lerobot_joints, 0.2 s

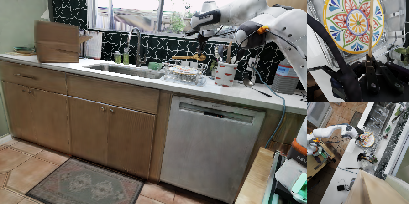R joints -9 43 -40 -55 15 115 135, 473 693 217, 39 20 -90, 91 7 42, 5. Camera -715 113 286, 73 59 -35, 66 -75 10
{"j1.pos": -8.9, "j2.pos": 43.3, "j3.pos": -39.8, "j4.pos": -55.1, "j5.pos": 15.2, "j6.pos": 115.5, "j7.pos": 135.4, "grip.pos": 6}

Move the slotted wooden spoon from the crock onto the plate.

{"j1.pos": -8.6, "j2.pos": 44.2, "j3.pos": -39.5, "j4.pos": -61.4, "j5.pos": 20.1, "j6.pos": 123.9, "j7.pos": 145.7, "grip.pos": 0}
